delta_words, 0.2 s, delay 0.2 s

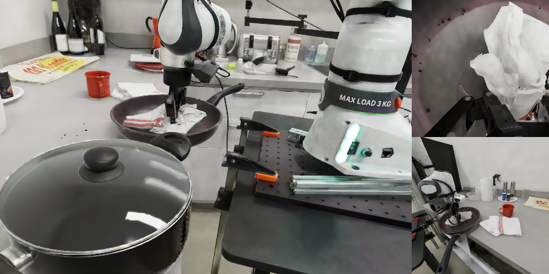R -63 326 734, 0 100 0, -20 0 -98, 36. Camera 354, 3 45 89, 100 -7 0

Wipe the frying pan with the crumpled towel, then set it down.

R right 2 down 8 near 42 tipnear 1 cw 1 close 35
